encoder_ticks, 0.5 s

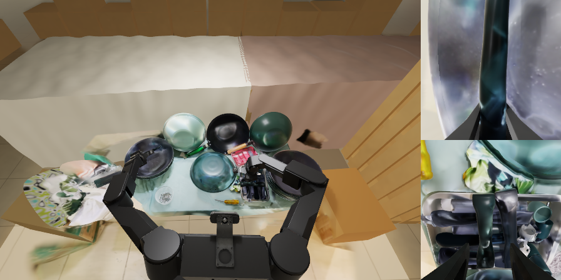R joints -78 35 97 -79 -66 43 67, 470 -175 123, 3 2 -100, 100 2 3, 43. L joints 63 -47 -74 40 16 -22 -17, 629 537 103, 69 22 -69, -54 -47 -70, 21. Camera -107 37 1171, 64 2 -77, 2 -100 -1
1155,2452,3149,1144,1297,2539,2807,43,2764,1512,1206,2507,2234,1797,1851,21

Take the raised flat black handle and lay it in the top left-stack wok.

1181,2464,3156,1161,1323,2552,2779,38,2754,1545,1196,2433,2219,1808,1891,0
